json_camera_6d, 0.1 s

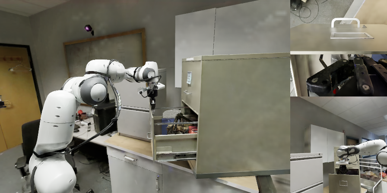R 57 108 1006, 5 97 22, -3 -22 98, 0. Camera 739, -4 -97 -22
{"arm": {"position": [0.057, 0.108, 1.006], "rotation": [-0.998, 0.061, -0.021, -0.034, -0.218, 0.975], "gripper": 0.000}}

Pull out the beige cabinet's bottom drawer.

{"arm": {"position": [0.020, 0.110, 1.002], "rotation": [-0.999, 0.049, -0.018, -0.028, -0.220, 0.975], "gripper": 0.000}}
